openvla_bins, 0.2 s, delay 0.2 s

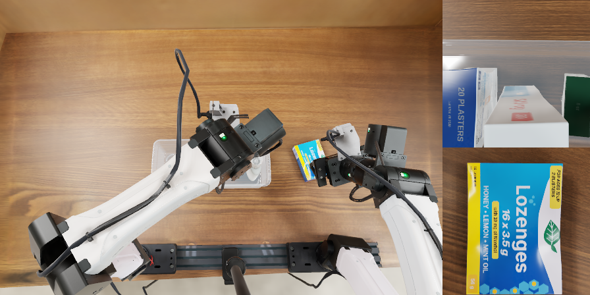R 282 37 690, -11 -11 99, 96 -26 8, 95. L -5 7 613, -11 -7 99, 99 1 11, 24. Camera 788, 0 -30 -95

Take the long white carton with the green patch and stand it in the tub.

127 125 144 129 129 130 255 128 134 146 127 127 129 57
